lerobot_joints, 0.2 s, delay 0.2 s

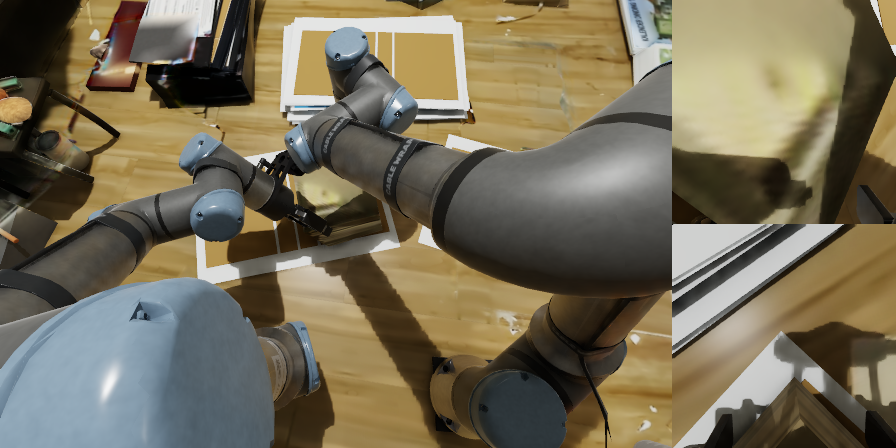R joints -52 -116 -102 -54 82 70, 570 -17 40, 7 -12 -99, -54 -84 6, 88. L joints -70 -89 -140 -64 58 55, 333 74 48, -13 -61 -78, -45 -66 60, 78. Camera 82 4 753, 35 4 -94, 5 -100 -3
{"right_j1.pos": -51.9, "right_j2.pos": -115.9, "right_j3.pos": -101.6, "right_j4.pos": -53.5, "right_j5.pos": 82.4, "right_j6.pos": 70.3, "right_grip.pos": 100, "left_j1.pos": -70.5, "left_j2.pos": -89.0, "left_j3.pos": -139.7, "left_j4.pos": -64.2, "left_j5.pos": 57.9, "left_j6.pos": 55.3, "left_grip.pos": 89}

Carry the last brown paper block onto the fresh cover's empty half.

{"right_j1.pos": -51.9, "right_j2.pos": -115.6, "right_j3.pos": -101.5, "right_j4.pos": -54.0, "right_j5.pos": 82.4, "right_j6.pos": 70.4, "right_grip.pos": 40, "left_j1.pos": -70.4, "left_j2.pos": -88.7, "left_j3.pos": -139.3, "left_j4.pos": -65.5, "left_j5.pos": 57.8, "left_j6.pos": 55.9, "left_grip.pos": 26}
